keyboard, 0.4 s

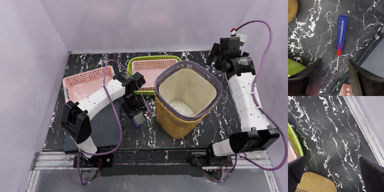R 354 636 546, 36 59 72, 89 0 -45, 92. L -65 819 399, 23 95 -24, -85 8 -51, 44. Camera 951, -2 86 51, 100 2 0

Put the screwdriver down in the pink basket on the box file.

L> a2 f33 s6 k1 j1
